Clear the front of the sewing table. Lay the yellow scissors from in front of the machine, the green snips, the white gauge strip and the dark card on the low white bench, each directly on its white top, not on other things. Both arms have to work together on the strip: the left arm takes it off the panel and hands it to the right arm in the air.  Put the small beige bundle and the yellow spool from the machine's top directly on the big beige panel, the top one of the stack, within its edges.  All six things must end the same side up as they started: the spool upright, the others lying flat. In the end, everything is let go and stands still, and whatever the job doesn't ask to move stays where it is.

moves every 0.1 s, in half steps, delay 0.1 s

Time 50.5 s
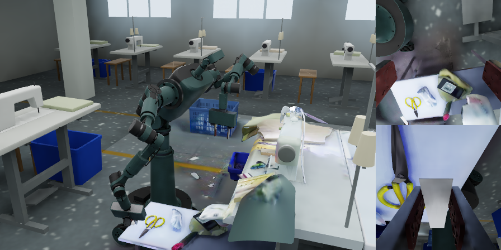C520 R434749589509588546402500521018e465623554 L548675683499600500587501450070e584577742 E505560

hold
hold
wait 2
L504500498499502498500e500500500
L514500496498510496500e503502501
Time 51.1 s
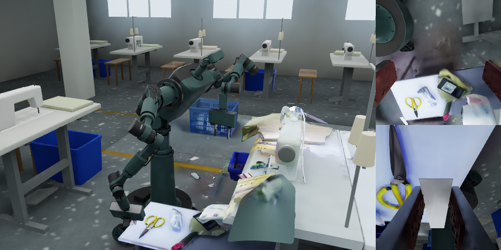C520 R433749588509588546402500521018e464623554 L548675683500600500587500450070e584577742 E505560

L530504493497518495500e510508502
L545506488498524490500e517514503
L560506486499530487500e520518504
L570508485498536486500e525522506
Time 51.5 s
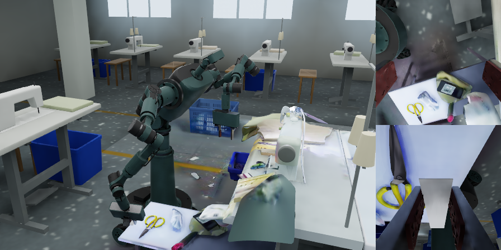C520 R433749588509588546402500521018e464623554 L556676681506600498577494437070e586579742 E505560

L579510485499540483500e528524507
L588512486502542481500e526528508
L595514487504542480500e528530507
L595514491506542480500e528532509
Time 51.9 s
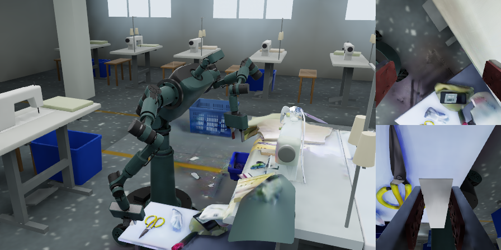C520 R433749588509588546402500521018e464623554 L576678677519598494548485414070e592585744 E505560

L599514496509542476500e527534512
L598514499511540477500e525534511
L596514502514538478500e525532511
L588512505515534480500e520530510
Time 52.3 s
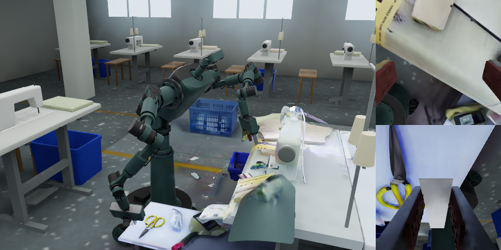C520 R433749588509588546402500521018e464623554 L598681676535594494516488402070e598592746 E505560

L579512510514530483500e520528510
L569510510512524483500e516524510
L557508509511520486500e512520508
L541506508511514490500e509516505
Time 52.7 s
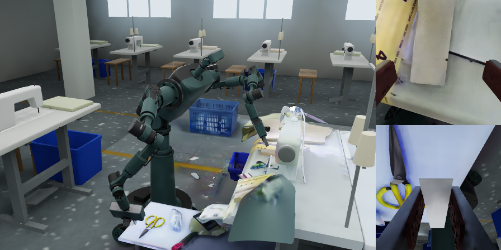C520 R433749589509588546402500521018e464623554 L612683678544590495497496400070e601597748 E505560

L522502505506506495500e503508503
L508500503e503502501
hold
hold
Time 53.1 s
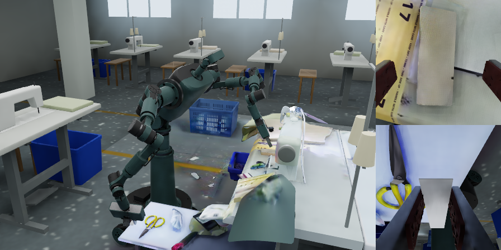C520 R433749589509588546402500521018e464624554 L616683679547588496493500400070e602599748 E505560

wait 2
R500510500 L503512501500504500500
R500520500 L506522504
R500522500 L509526505500504500500
R500522500 L510526502500506500500
R500518500 L508522503
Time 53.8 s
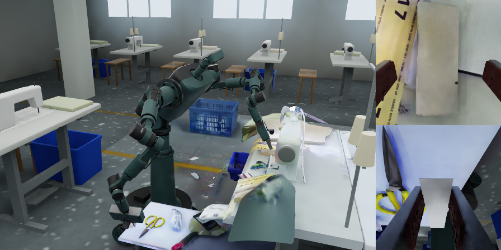C520 R432753588509589546402500520018e465627555 L618688679547588495489500401070e603601749 E505560

R500520500 L507520501
R502524499 L511522499
R501524502 L511524499
R501524502 L508524498
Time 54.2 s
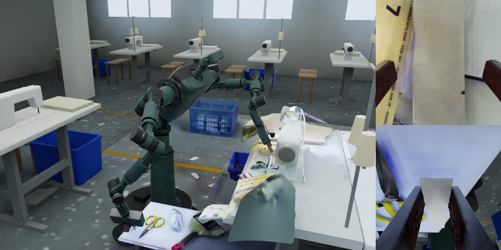C520 R432758588509589546402500520018e465633556 L619693679546588494488500401070e604604749 E505560

R500524500 L504524500
R500518500 L502518499
R501514502 L502514499
R501508502499500498515 L500508500500502500466
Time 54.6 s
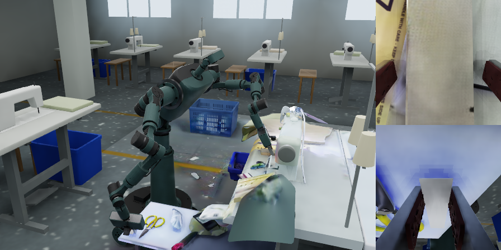C520 R432762588509589546402499520018e466637557 L621697679546588495488500401070e604607749 E505560

R500502500499500498515 L501500502500502500466
R500500500500500500507 L501498502500500500480
L502500499500500500488
L500500500500500500488
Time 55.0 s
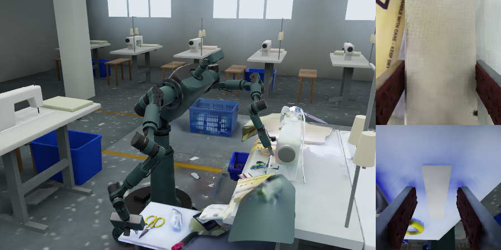C520 R432763589510589545402500521033e466638558 L621698679546588494487500401048e604607749 E505560

L500498500500500500488
R500486500 L500488500
R500474500 L498480501
R504476498 L490478502
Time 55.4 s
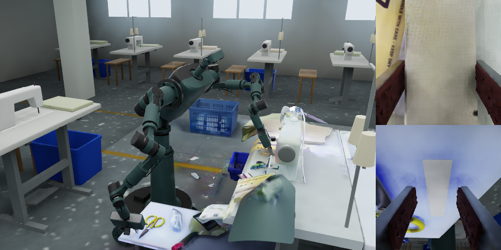C520 R433761589510588546402500521033e466636557 L620696679546589494487500401048e604606749 E505560

R501482497 L483480506
R499484498 L483480506
R502482499 L483480506
R502482499 L483480506
